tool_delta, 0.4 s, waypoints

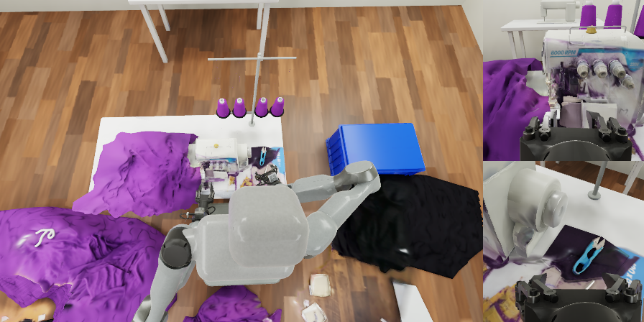R 137 1326 388, -20 75 63, 89 -13 44, 88. L -174 1256 282, 2 43 90, 100 0 -2, 49. Camera 1403, 1 95 31, 100 -1 0

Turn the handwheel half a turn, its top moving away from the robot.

R513503499504515469501 L500501500500500500501
